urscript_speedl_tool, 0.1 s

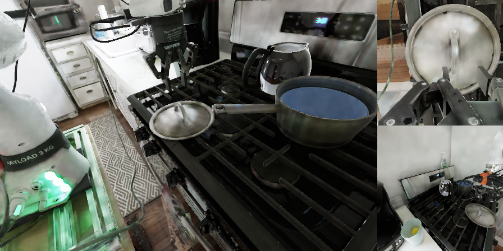R -59 209 455, -2 100 1, 88 1 48, 42. Camera 360, -7 61 79, 99 12 0

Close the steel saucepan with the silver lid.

speedl(in_tool([0.002, 0.001, -0.006, -0.01, -0.03, 0.02]), a=5)
rq_move(135)
